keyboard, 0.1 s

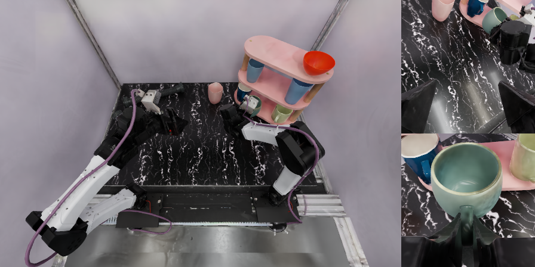R 221 718 544, 59 23 78, 78 10 -62, 12. L -101 544 380, 56 29 78, 81 -41 -43, 87. Camera 855, -1 86 51, 100 2 0

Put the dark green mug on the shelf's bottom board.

R> f1 x12
